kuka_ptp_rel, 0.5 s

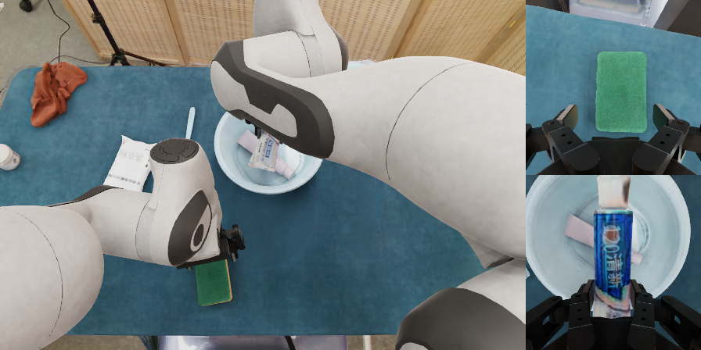R joints 1 25 20 -104 -3 118 -11, 568 -41 167, -18 4 -98, -23 -97 1, 39. L joints -9 7 -14 -149 -15 138 111, 318 78 61, -34 -7 -94, -22 97 1, 85. Camera 215 -31 826, 37 1 -93, 2 -100 0

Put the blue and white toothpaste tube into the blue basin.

R: PTP_REL {A1 -0.22, A2 0.09, A3 0.27, A4 0.04, A5 -0.13, A6 -0.03, A7 0.10}
R: GRIP(10.3)
L: PTP_REL {A1 -0.09, A2 -0.02, A3 0.07, A4 0.06, A5 -0.04, A6 -0.07, A7 0.03}
